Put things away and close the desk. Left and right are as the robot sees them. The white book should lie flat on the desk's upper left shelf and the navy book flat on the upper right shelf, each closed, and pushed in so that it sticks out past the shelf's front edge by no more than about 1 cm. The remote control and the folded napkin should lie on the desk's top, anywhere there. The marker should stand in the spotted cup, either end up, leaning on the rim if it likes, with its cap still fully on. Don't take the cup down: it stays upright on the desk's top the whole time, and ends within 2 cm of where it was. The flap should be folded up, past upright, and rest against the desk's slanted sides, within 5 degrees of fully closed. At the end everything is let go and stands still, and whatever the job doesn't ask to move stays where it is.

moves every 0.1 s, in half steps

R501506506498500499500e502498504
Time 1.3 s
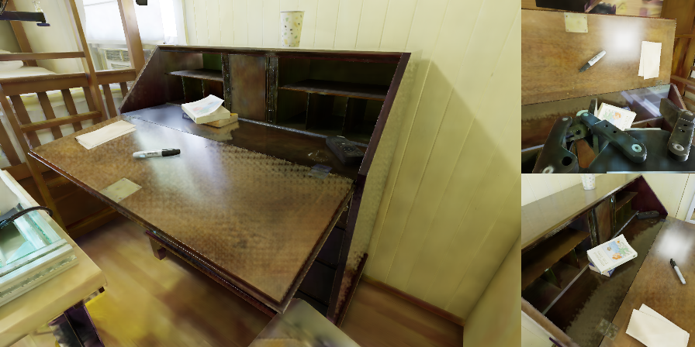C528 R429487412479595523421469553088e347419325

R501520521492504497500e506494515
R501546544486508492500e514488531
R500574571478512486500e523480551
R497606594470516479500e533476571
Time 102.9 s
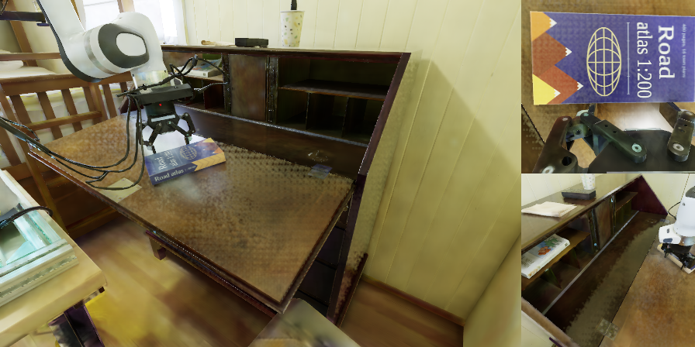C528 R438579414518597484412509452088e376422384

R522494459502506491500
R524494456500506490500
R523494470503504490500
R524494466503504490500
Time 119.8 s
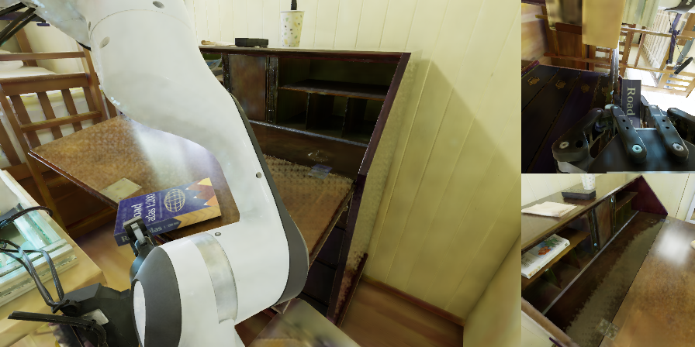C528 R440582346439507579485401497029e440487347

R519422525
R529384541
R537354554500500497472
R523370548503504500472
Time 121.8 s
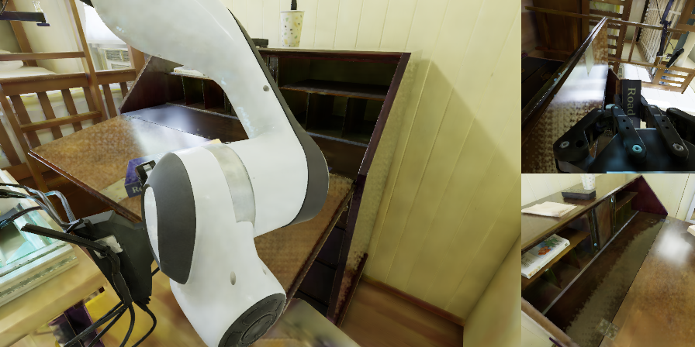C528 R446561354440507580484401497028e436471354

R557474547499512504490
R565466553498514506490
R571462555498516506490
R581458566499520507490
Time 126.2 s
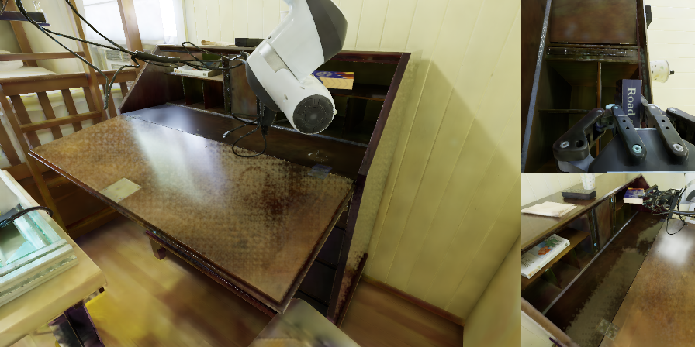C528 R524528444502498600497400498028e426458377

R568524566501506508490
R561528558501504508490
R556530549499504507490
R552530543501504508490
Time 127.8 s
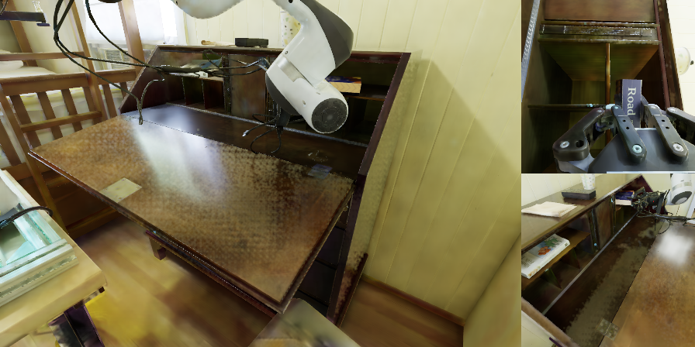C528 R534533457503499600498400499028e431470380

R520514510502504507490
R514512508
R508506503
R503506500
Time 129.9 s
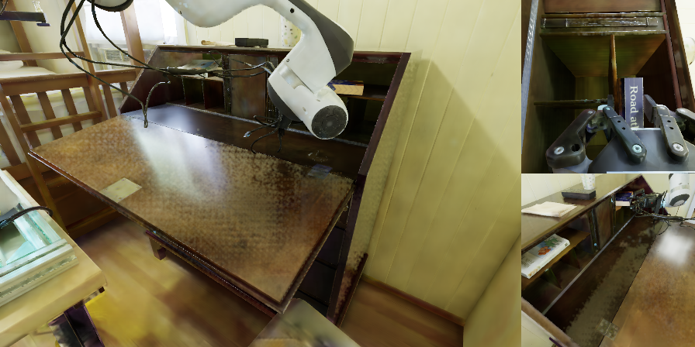C528 R537536458505499600502400498051e432473381

R495490506501498496512
R495490506
R495490506
R496490505
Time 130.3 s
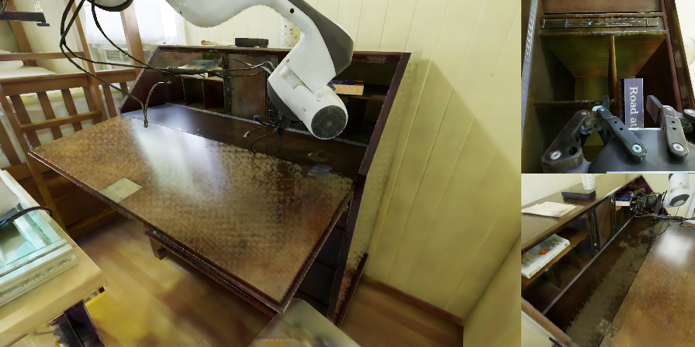C528 R536536458505498600502400498058e432473381

R496490502
R496494502
R496496502
R496500502
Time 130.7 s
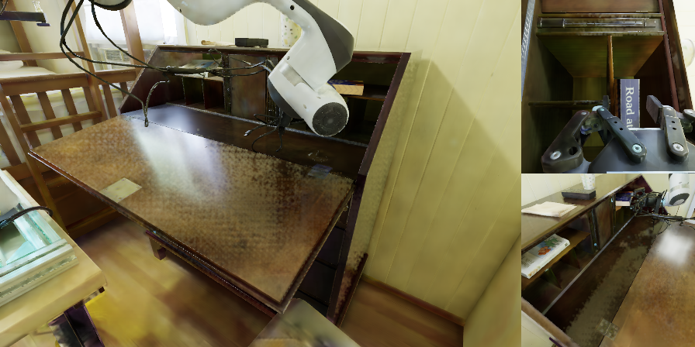C528 R536534458504498600500400498058e432473381

R497502500
hold
hold
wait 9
R491500470
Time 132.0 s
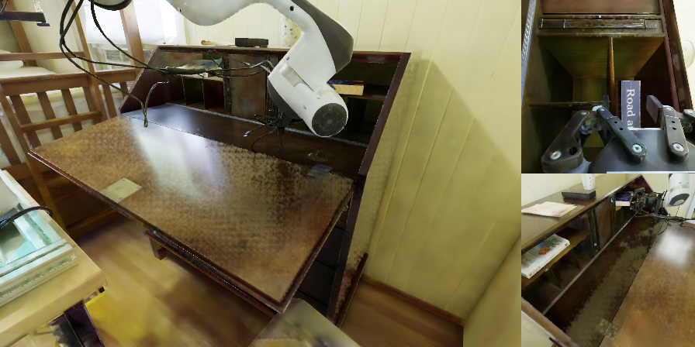C528 R536535459504498600500400498058e432473381

R481500442
R479498436
R479498426499510502500
R479498426496518502500
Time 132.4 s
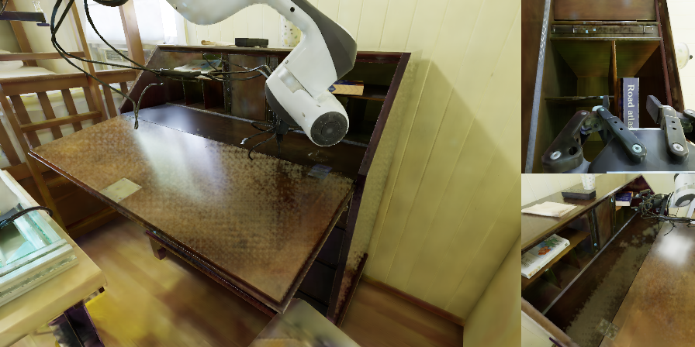C528 R534537451504498600500400498058e432471378

R485506445495532504500
R490512464492544504500
R500516480491556505500
R503520492491560505500
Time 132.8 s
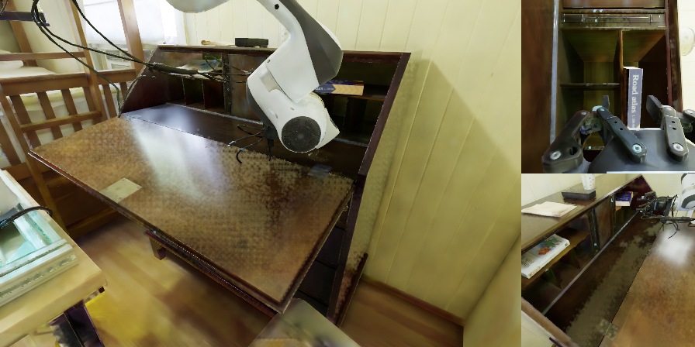C528 R535540442523502597500400502058e428462379

R502522497491562505500
R502524494489562507500
R512518507491552505500
R524512521492542507500
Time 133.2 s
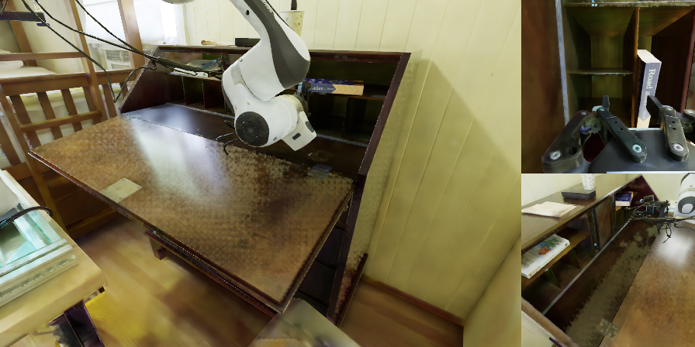C528 R536545444548507588503400506058e422455383

R535502540495528504500
R546498551498518503500
R556496559499512502500
R566500564499510502500
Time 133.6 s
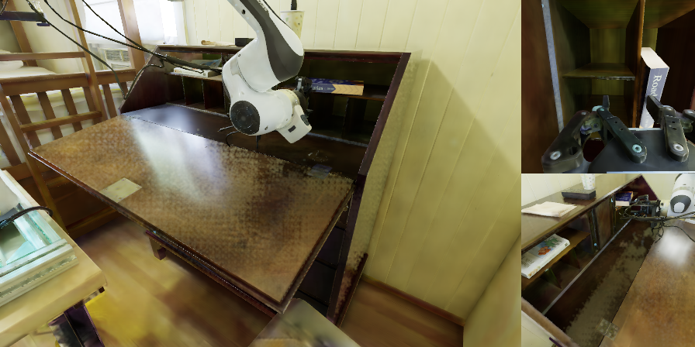C528 R539544450553508584504400507058e420454386

R566506562500508503500
R563512562502508504500
R556516551501508506500
R551516545502506507500
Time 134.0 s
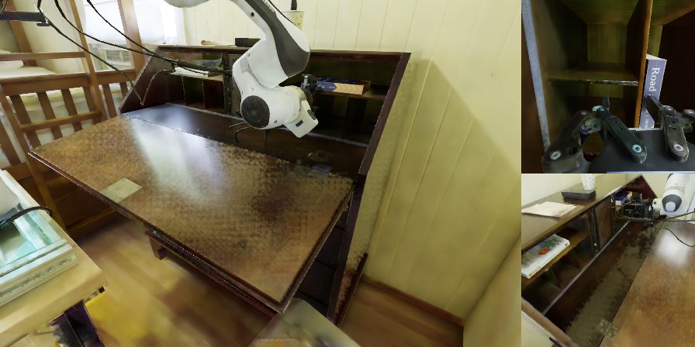C528 R545544458554508584502400509058e422459389

R523510506502506507500
R502506474504506508500
R485504451504508508500
R484500452504506508500
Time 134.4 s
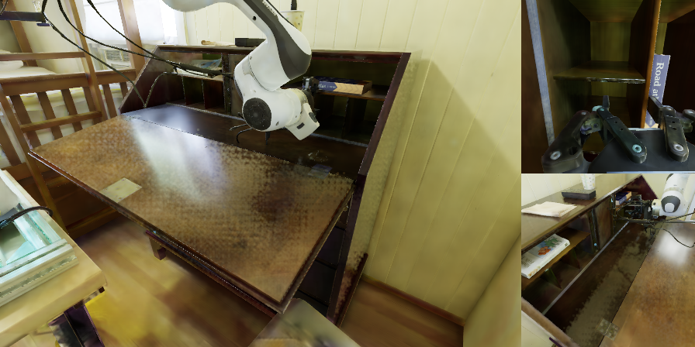C528 R546546458554509583503400509058e423461389

R477490452504506505500
R474488455504504505500
R471484459
R471484465
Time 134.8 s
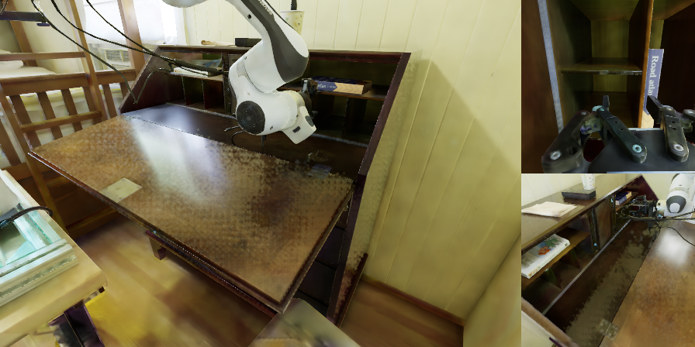C528 R543546451556509583505400508058e422457387

R473484469
R477486474
R478486476
R480488477
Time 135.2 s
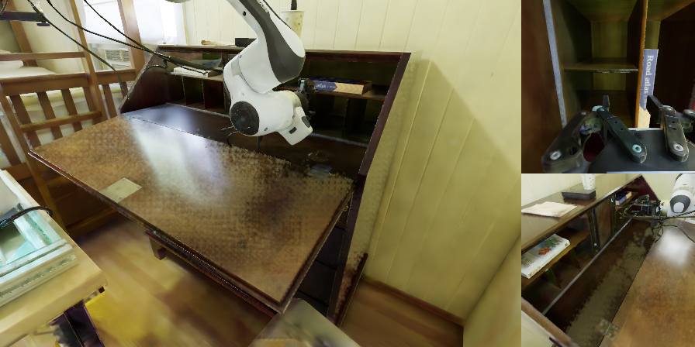C528 R540545448556509583505400507058e421454386

R482488478
R485488481
R488488486
R491488488
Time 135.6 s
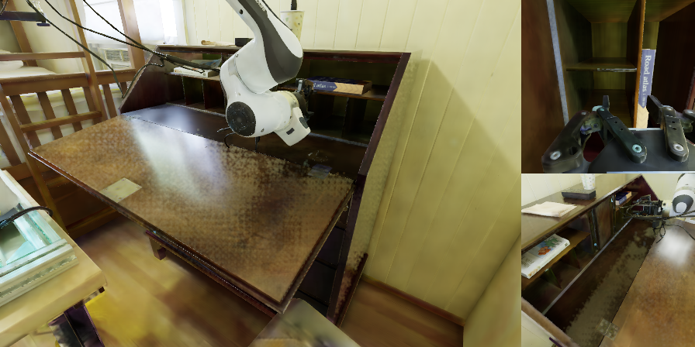C528 R539545446556509583505400507058e420453385

R493488492
R495490494
R495490494
R496490495
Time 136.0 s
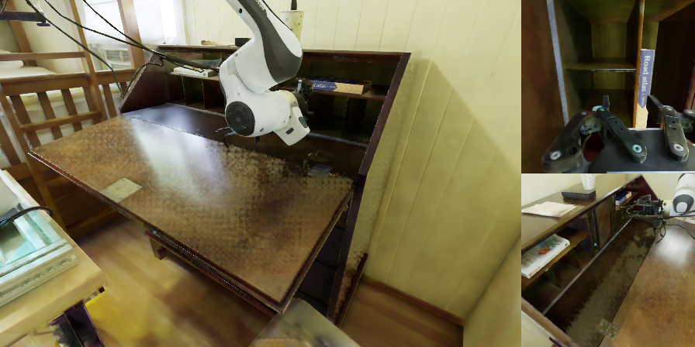C528 R539545446556509583505400507058e420453385

R496490495
R498492496
R498496499
hold
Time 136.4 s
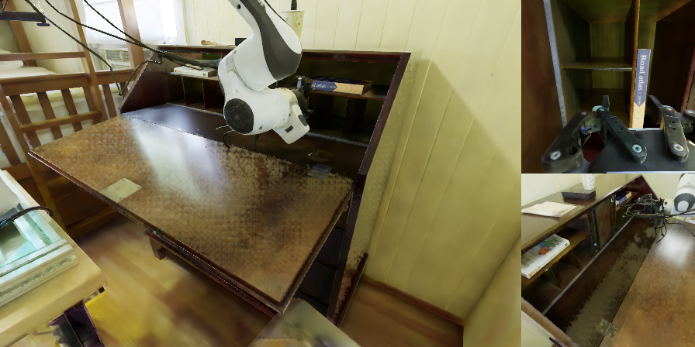C528 R538543445556509582505400507058e419451384

hold
R500504503
hold
hold
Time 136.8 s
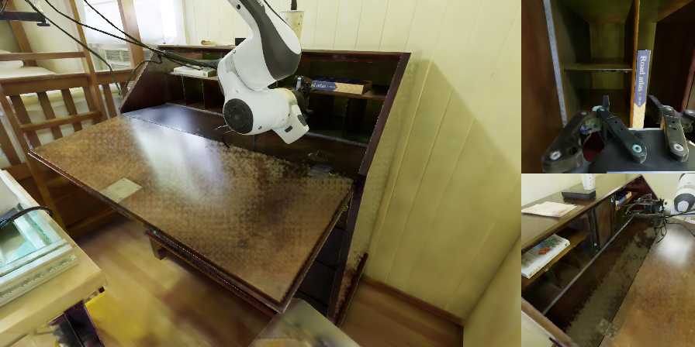C528 R538543445556509583506400507058e419451384

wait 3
R503506490498502499500e502500497
R501516460494502501500e505496484
R498530415488502503500e510488462
R490546360481502505500e514480437
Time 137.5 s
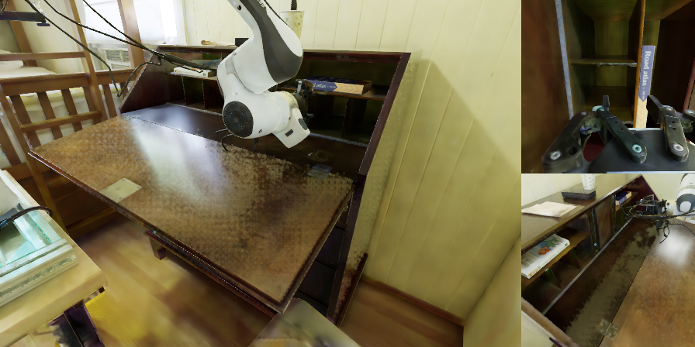C528 R538546439556512582506401510058e420451381

R477556312477502507500e512468410
R454562276473502509500e505458390
R423562257473502512500e496450375
R391562250472500513500e482444367
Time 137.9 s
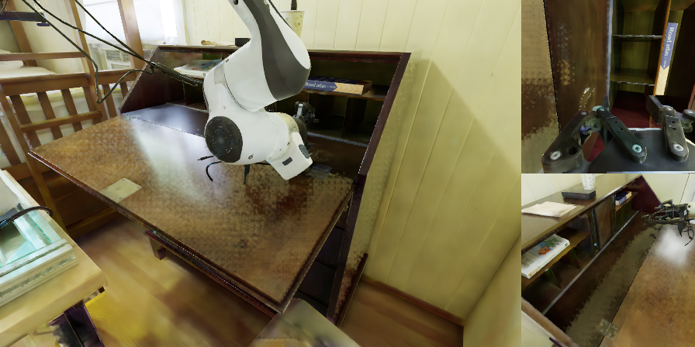C528 R532558405554526580511404524058e423447365

R359558255473496515500e466440365
R389534337481496511500e467452406
R370528348481494511500e456452410
R347528361483490512500e446450413
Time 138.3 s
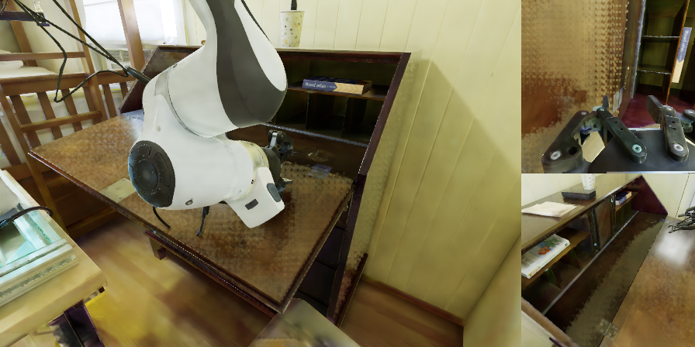C528 R514566375550538578516408535058e419441347

R312534351481488515500e434448406
R293530346483488515500e423446404
R288520362486490512500e415448411
R297510390489488511500e414450428
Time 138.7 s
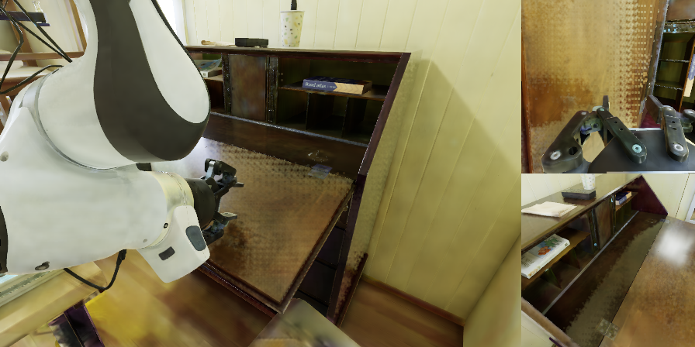C528 R484572352540548578519412544058e411436333

R315504422490488510500e418456446
R344500447493490509500e429462465
R379498467494492508500e442468480
R421496481494496505500e459476491
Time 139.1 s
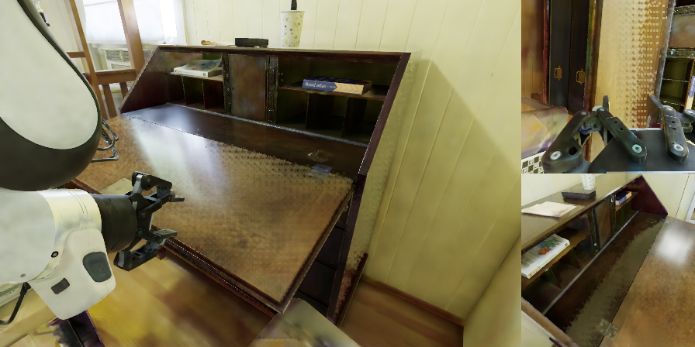C528 R463573343533551579520414547058e402431326

R459496491e474484500
R484498495
R495498496
R499500494
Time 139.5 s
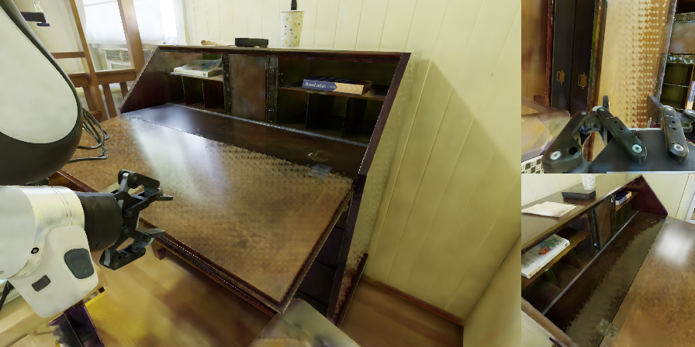C528 R458572343532552579519414548058e399430325

R499500492
R497500490
R499500492
R499498494
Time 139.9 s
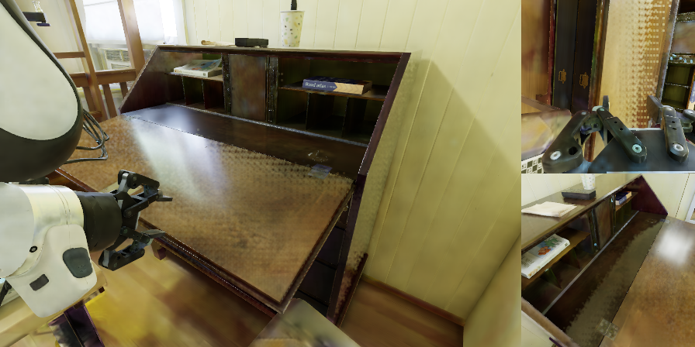C528 R457573343532553579519415549058e398429326

R499498494
hold
hold
hold
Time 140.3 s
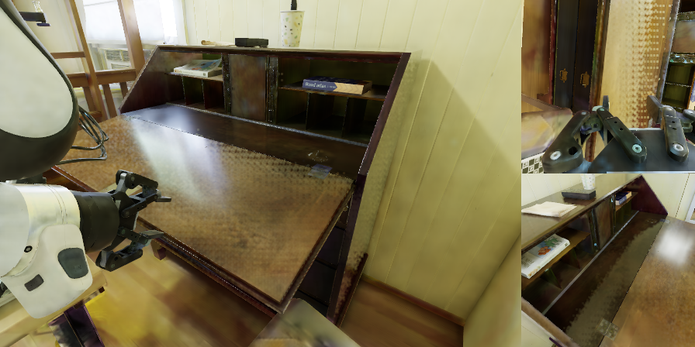C528 R457572342532553578520415550058e398429326

hold
hold
hold
hold
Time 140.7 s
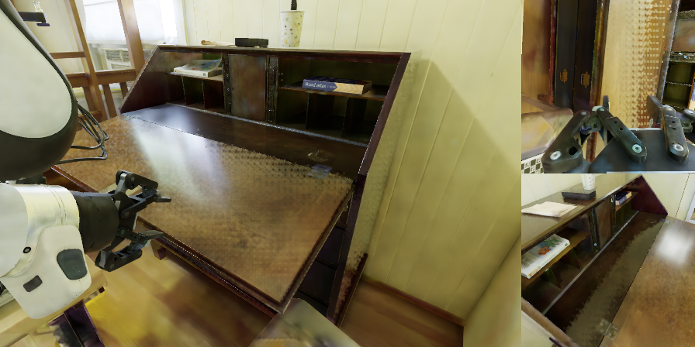C528 R457572342532553578521416549058e398429326

hold
hold
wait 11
R504530501501500498513
R503560502501500498513
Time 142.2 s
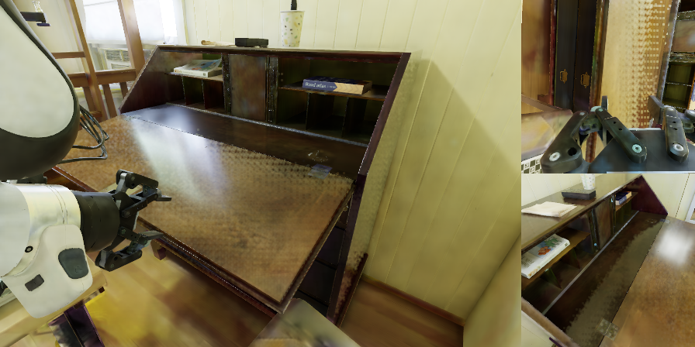C528 R457573342532553578521415549066e399430325

R503570502501500498510
R510588510
R516592515
R521590516
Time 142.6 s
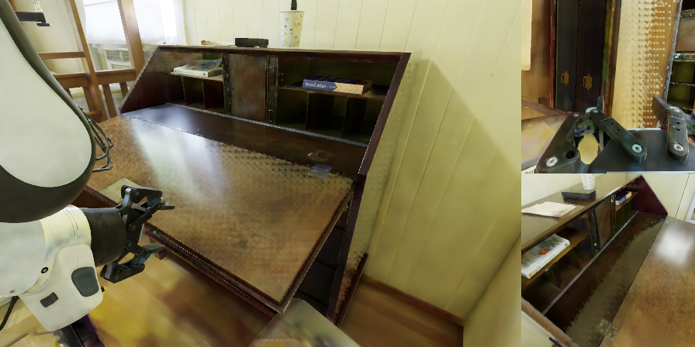C528 R457580344532552579522415548071e404434322

R517572514
R521554516
R522538520
R522528520
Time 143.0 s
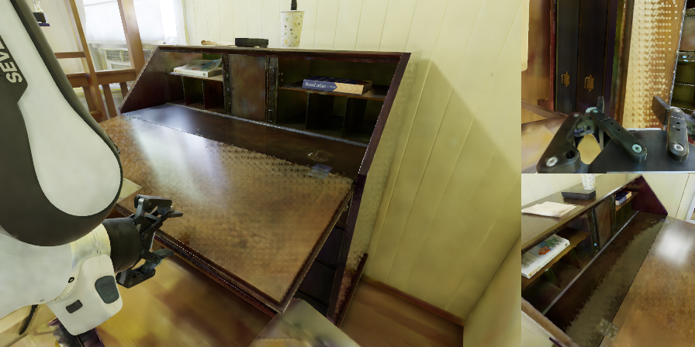C528 R460585346532552579522414547071e408438321

R520524520495500496500
R518524519
R515524517
R515526517
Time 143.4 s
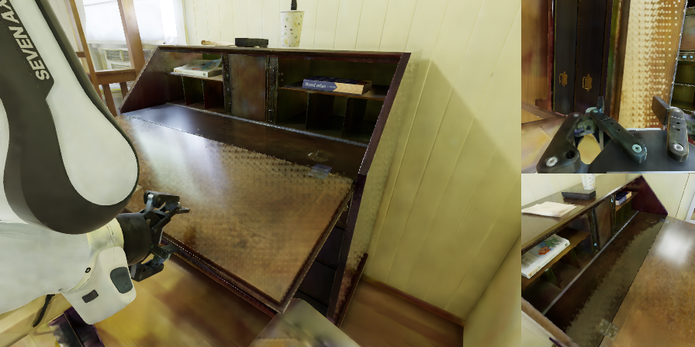C528 R462585349532552579521415547071e409439322

R515526517
R512524514
R511522511
R510520510
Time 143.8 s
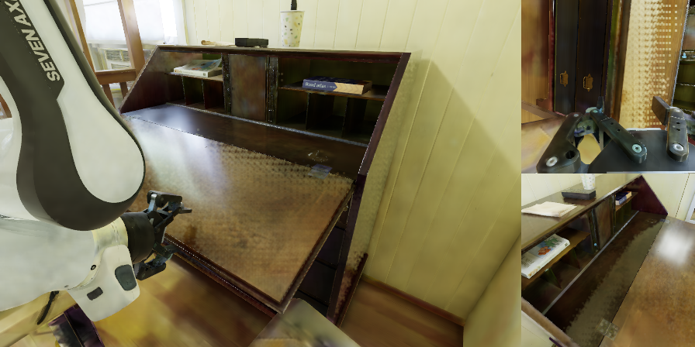C528 R462586350532553579522415548071e410439323

R508518509
R508518509
R508518509
R507518508
R505514504
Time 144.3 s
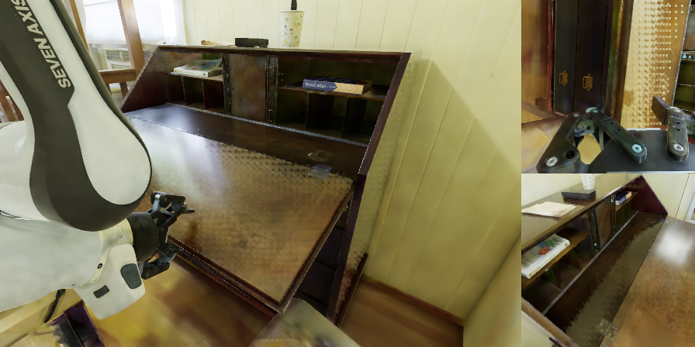C528 R464587352532553579521415548071e410440322

R501510498
R498506493
R496502492
R498498493
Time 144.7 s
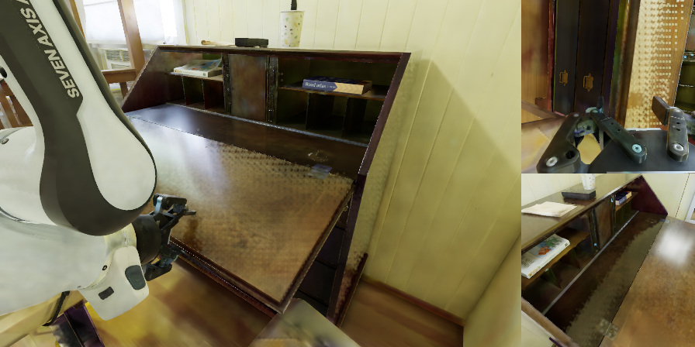C528 R464589352532553579520415549071e411441322

R498496493
R496496495
R498496496
R497496498
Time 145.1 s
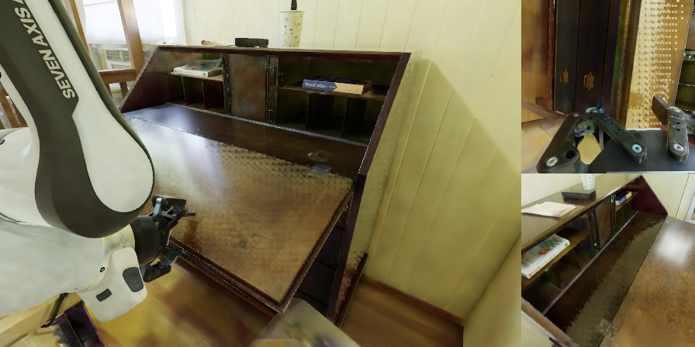C528 R464589351533553578521415549071e411441322

R497496500
R497496500
R497496500
R497496500
R496496502
R498496503
R498496503
R498496503
R498496503
R498496503
R503484510
R509470517
R514458524
R518448529
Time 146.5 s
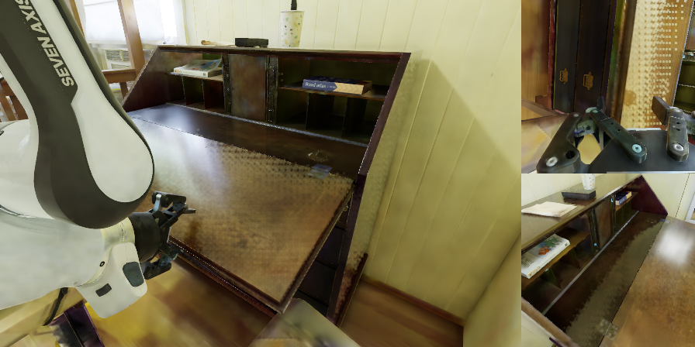C528 R464588351532554578520416550071e410439323

R515432527
R515412527
R514388524507502501500
R513370523507500501500
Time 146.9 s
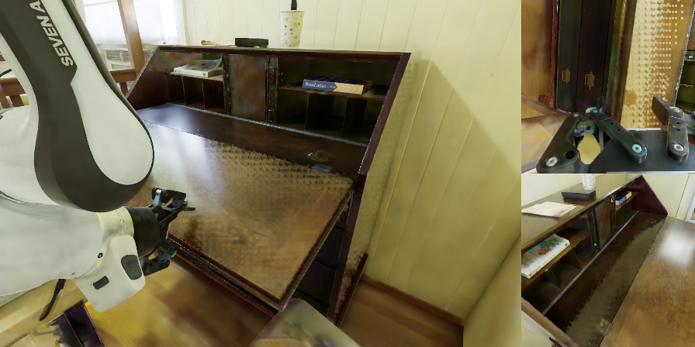C528 R464585351532556576521417552071e408436325

R513352523508500499500
R513340525507498498500
R516360528510500497500
R518350532511500496500
